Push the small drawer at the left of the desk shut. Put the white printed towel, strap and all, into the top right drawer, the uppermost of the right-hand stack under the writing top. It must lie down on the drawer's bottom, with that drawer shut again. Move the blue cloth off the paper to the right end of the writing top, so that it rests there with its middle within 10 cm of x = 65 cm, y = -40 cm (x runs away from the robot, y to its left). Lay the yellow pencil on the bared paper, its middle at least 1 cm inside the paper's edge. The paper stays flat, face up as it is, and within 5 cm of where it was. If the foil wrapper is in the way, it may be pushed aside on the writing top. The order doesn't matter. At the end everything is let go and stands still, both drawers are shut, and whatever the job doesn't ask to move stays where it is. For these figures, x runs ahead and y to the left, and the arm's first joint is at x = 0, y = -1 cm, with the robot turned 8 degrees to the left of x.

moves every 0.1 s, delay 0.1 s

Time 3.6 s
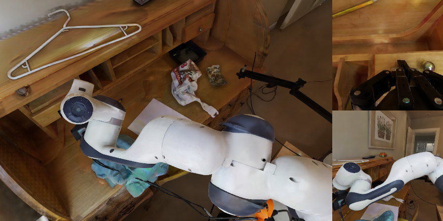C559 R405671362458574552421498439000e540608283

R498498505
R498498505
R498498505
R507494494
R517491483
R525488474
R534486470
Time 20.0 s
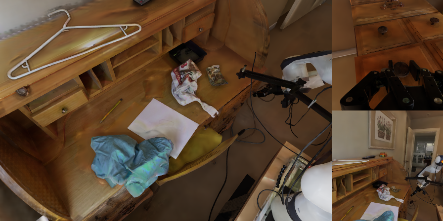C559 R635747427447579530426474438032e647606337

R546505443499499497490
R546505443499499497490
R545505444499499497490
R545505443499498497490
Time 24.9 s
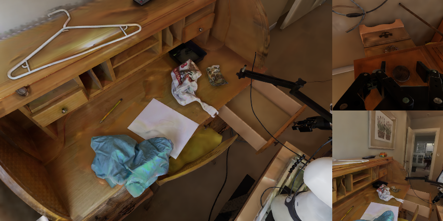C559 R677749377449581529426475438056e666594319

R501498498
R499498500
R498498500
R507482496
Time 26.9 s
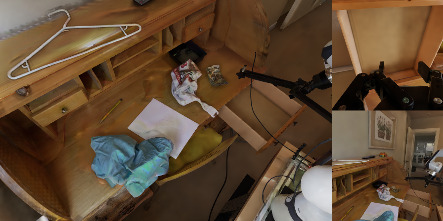C559 R650698395461591512426477437061e633562307

R474480520496503497500
R469478525496503497500
R473480523496502497500
R471479525496502497500
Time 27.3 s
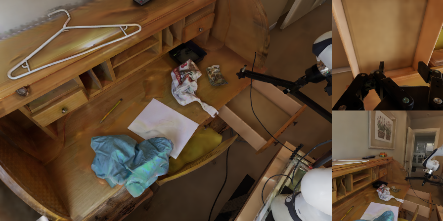C559 R642694400464593509425478438061e629561307

R469478526496502497500
R466476528496503497500
R472479524497503498500
R470479524497503498500
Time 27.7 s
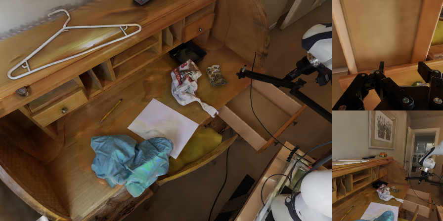C559 R633689406467594507425478438061e626561307

R468479524496502497500
R464477526496502497500
R470480523497503497500
R468480524497503497500
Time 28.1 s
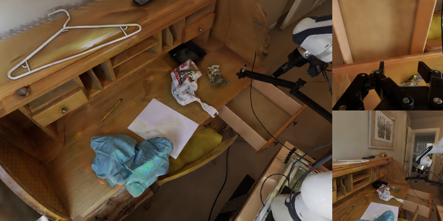C559 R624684412470595505425480437061e623561308

R467481525496503497500
R463479527496503496500
R469483524497503497500
R467485525497503497505
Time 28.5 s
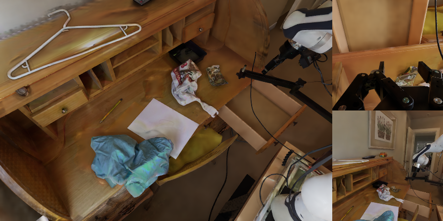C559 R615678416473596503424481438061e620561309

R466486526496503496505
R462485529496503496500
R468488526497503496500
R465488527497503496500
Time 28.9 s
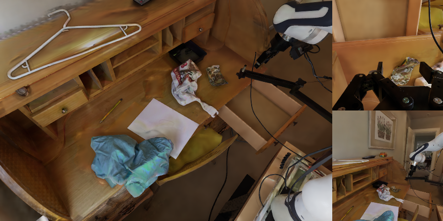C559 R605673421477597502423483438067e617562310

R464487526496503496500
R460485528496503495500
R467488525497503496500
R464488525498503496500
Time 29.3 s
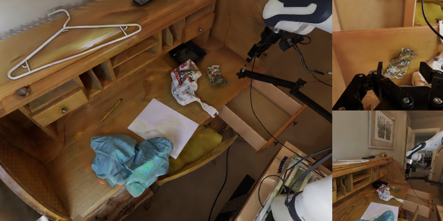C559 R596668426481598500423485438067e613564313

R462488523497503495500
R458486524497503494500
R464489521498503495500
R461490519498503495500
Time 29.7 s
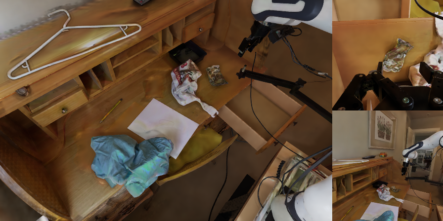C559 R585664430485599498422487438067e609567316

R459491515498503494500
R454489514498503493500
R461492512499503494500
R459493508500503494500
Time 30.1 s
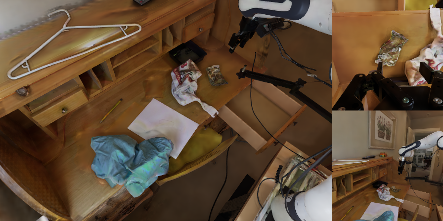C559 R575661432490599498422490438067e606569318

R458495503500503494500
R456494500500503493500
R452495493500503492500
R452497488501503492500
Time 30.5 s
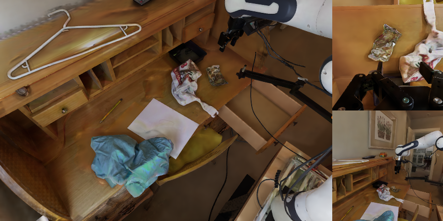C559 R562659429496600498422496438067e600570318

R452499484502503492500
R466500488501503494500
R470501483502503494500
R473503478502503494500
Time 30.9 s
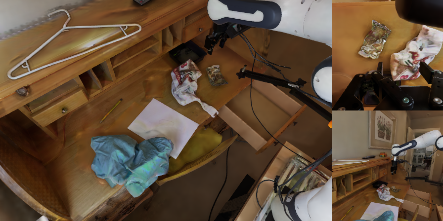C559 R551659426501600500422500437067e596570316

R470504470503503493500
R474503473503503495500
R474504469503503495500
R476507467504503496500
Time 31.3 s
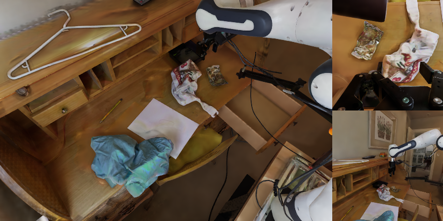C559 R543660418506600500422505437067e592569313

R477510464504502496500
R478516461504501497500
R481521459504501498500
R486520465503501499500
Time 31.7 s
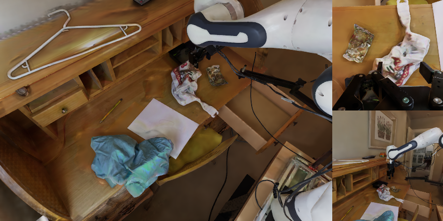C559 R536666407510599503424509436067e591566309

R493524466502500500500
R498527468502500501500
R501526472502500502500
R503526475502500503500
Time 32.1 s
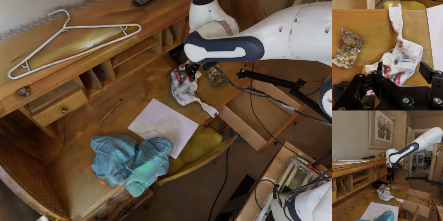C559 R535675399510599503426509434067e590564306

R504522479501500503500
R504518482501499504500
R503514486501499504500
R501509489500499504500
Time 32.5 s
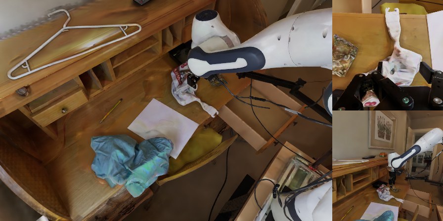C559 R537681396509600503427509433067e591563305

R501506491500500504500
R500504493500500504500
R500504494500500504500
R499504494499500505500
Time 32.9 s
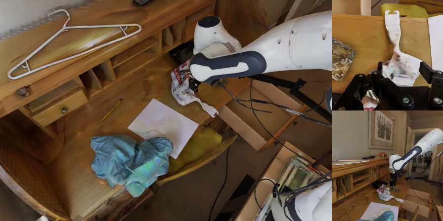C559 R538685394508600503428508432067e592563304

R499504494499500505500
R499504494499500505500
R498501495500501504500
R496499496500501504500
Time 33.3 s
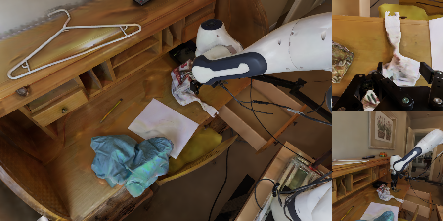C559 R540687393506600503428506431067e592563304

R495497497500501503500
R494496497500501503500
R494496497500501503500
R494496497500501503500
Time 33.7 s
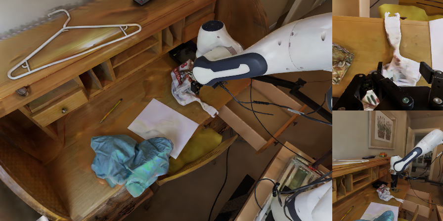C559 R540687393506600503428506431067e592563304

R495496497
R497497498
R498499498
R498500499
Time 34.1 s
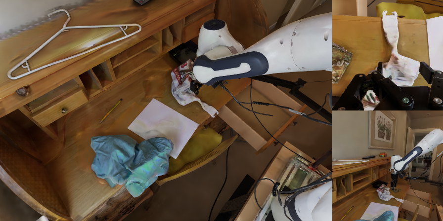C559 R539686392504600503427504432067e593562304

hold
hold
hold
hold
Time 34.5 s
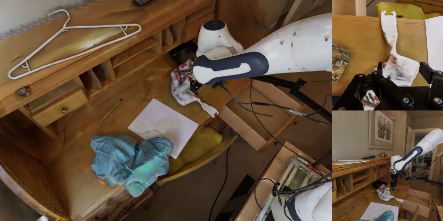C559 R538686392503600503427504431067e592562303

hold
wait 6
R501516501
R502531502500501501500
R503539502
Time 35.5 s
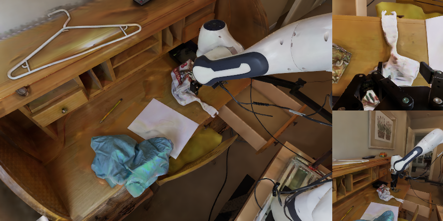C559 R539687392503600503427505432067e592563304

R504548502
R503551502498501500500
R502543503
R501542503
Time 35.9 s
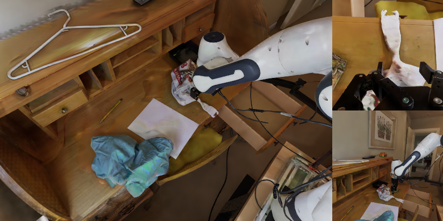C559 R540701392503600502426504433067e589567309

R500541504
R499538505
R498536505
R497529505
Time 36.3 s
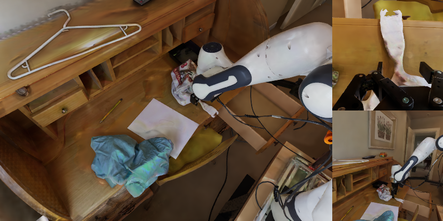C559 R541711392503600502426504433067e587571313

R496523506
R496515506
R495509506
R495505506500500501460
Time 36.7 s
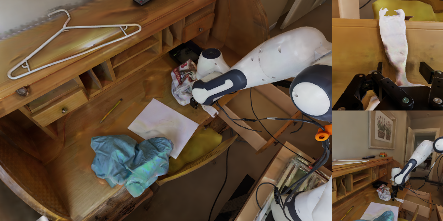C559 R542716392503600502426504433066e585574316

R495504506500500501460
R496503505500499501460
R496504505499499501460
R497504504499499500460
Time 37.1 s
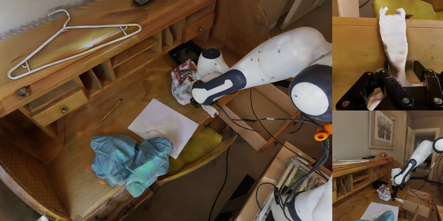C559 R541716392503600502426503433041e585574316

R498504503499500500460
R499504501499500500460
R500504500499500500460
R501503499
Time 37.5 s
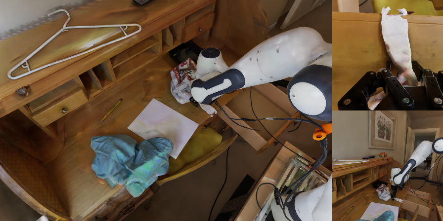C559 R540716393502600502426503433040e585575316

R501503499
R501503498
R501503498
R500489499501500497490
R499475499502499494490
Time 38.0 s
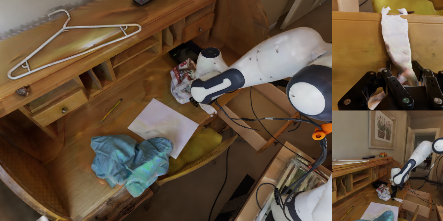C559 R540716393502600502426503432040e585574316

R497453500504496491490
R496432501506494489490
R495415500506490489490
R499428498505493492490
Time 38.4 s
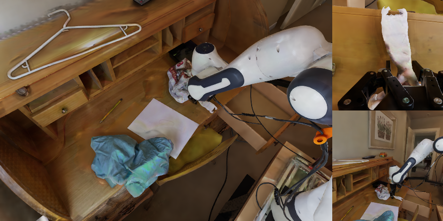C559 R537706395509599504432510427040e584572312

R501426497504491493490
R503426498503486494490
R502419499502480494490
R499416499501476495490
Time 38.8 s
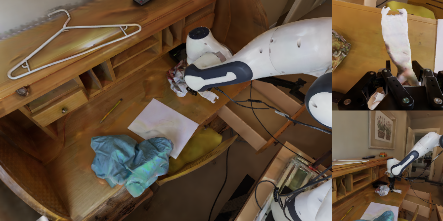C559 R535685395513599507445513417040e587565305

R497415498500474496490
R497421497499474497490
R497426497499473498490
R497432497498473499490
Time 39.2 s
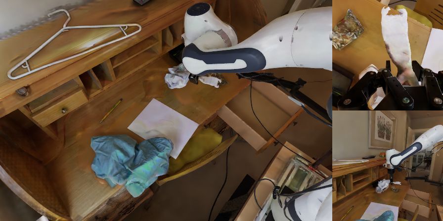C559 R532667396513599508466513407040e590561300

R496435496497473500490
R498452496498482501490
R501468496499490501490
R504482496500496501490
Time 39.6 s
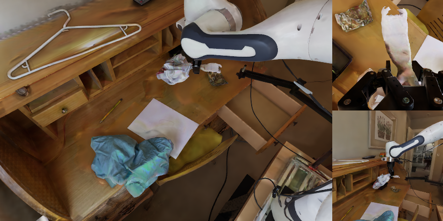C559 R530653397511599509487510401040e592559298

R505489495
R505490495
R505489495
R505489495
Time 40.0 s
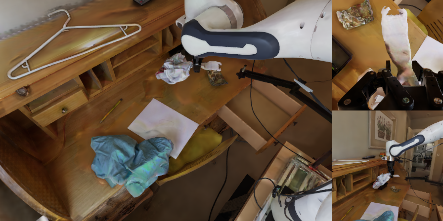C559 R530653397511599508489510401040e592559297

R504491495
R504494495
R503499496
R502502497
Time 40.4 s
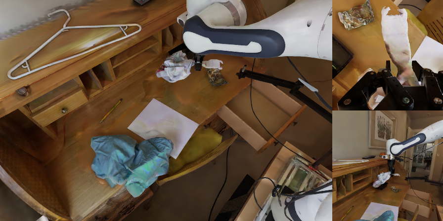C559 R531650395511599509489510401040e593558296

R501503498
R500503500
R499502501
R499500502
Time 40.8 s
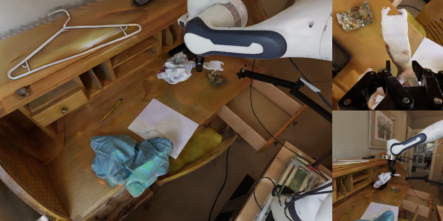C559 R531651395511599508489509401040e594558295

R499500503
R498499503
R499500503
R499500502
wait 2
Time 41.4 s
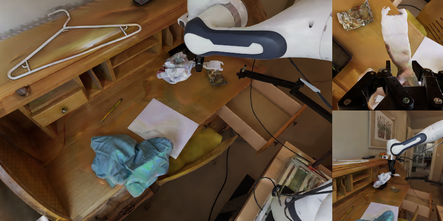C559 R531650395510599509489510401040e594558296

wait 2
R504498515497495499490
R508496529495489498490
R509494537493486497490
R511494544491484497490
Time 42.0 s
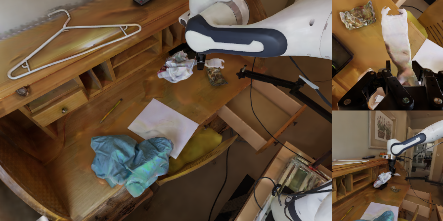C559 R534649399511599508496509400040e593559298

R511496548489483497490
R510497549489483498490
R513498549489484498490
R516498549489484499490
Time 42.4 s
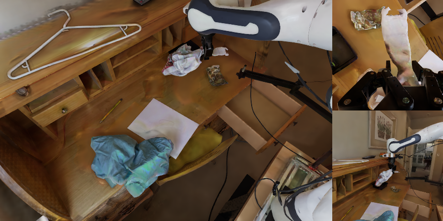C559 R540647411512599502511501401040e592564307

R518497547490485499490
R512498538492488499490
R516499534493490500490
R521500531493491500490
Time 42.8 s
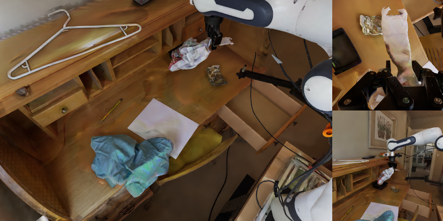C559 R548645422513599497523494403040e591572316

R527499531492492500490
R521500525494494500490
R525501522495496500490
R528502518496497500490
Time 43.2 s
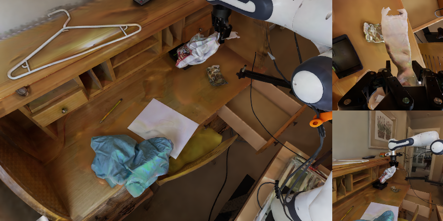C559 R557644429513599493528490404040e592577322

R534502515496498500490
R528501512496498501490
R531502508496500501490
R534504505496501501490
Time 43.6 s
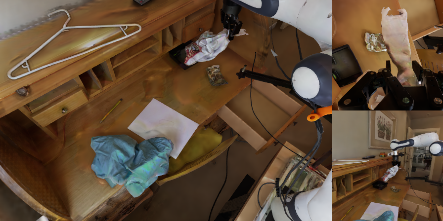C559 R568644433513599492528489405040e595579325

R539506503496502501490
R531506500496501501490
R533508495496502501490
R535509491496503502490
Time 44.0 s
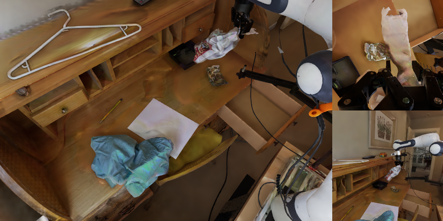C559 R581645435512599490525487404040e599578326

R540510488496503502490
R533507488496502502490
R533508485497503502490
R533509483497504503490
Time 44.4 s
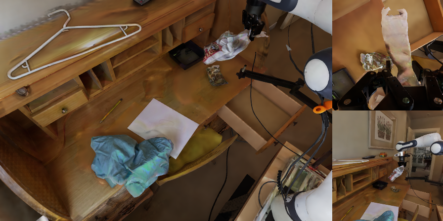C559 R592647434511599487521485403040e603576325

R537511480497505503490
R530509481497504503490
R531510479496504503490
R531511477496505503490
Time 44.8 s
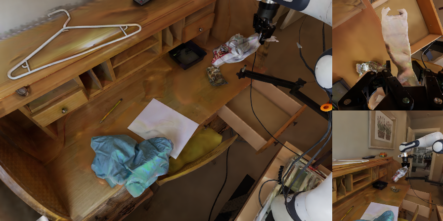C559 R604650430508598483514482403040e607573323

R534513475496506503490
R527511479497505502490
R528511477497505503490
R528512476497505503490
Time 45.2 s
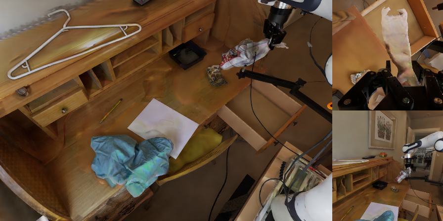C559 R615654425506598479508479403040e610570320

R532514473497506503490
R526511477498504503490
R527512476497504503490
R527512474497505503490
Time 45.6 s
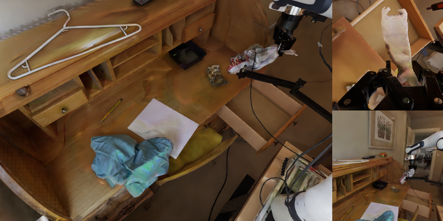C559 R624658420504597477502477403040e613568318

R530513472497506503490
R524511477498504503490
R525511476498504503490
R526512475498504503490
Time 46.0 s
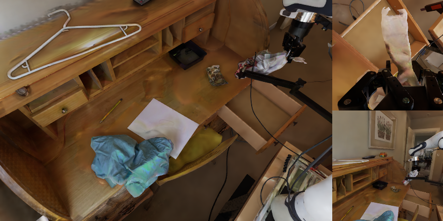C559 R634662412501596473496473404040e616566316

R529514473498505503490
R523511477498504503490
R524512476498504503490
R524512475498504503490
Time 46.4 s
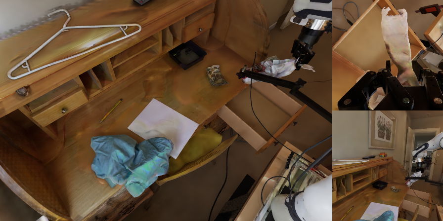C559 R644666406498596471491471405040e618565315

R527514472498504503490
R522511477499503503490
R523511476499503503490
R523512475499503504490
